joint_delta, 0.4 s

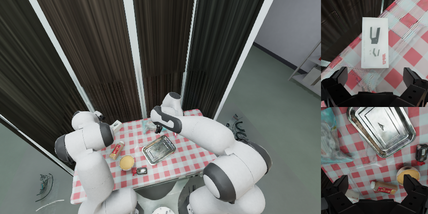R joints 14 -10 10 -134 26 131 59, 451 8 293, 3 34 -94, -100 10 0, 85. L joints 10 24 13 -117 -49 143 53, 603 444 124, 34 -27 -90, -62 -78 0, 85. Camera -117 9 1115, 68 -4 -73, -7 -100 -1

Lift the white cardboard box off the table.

L502568474536458532526500
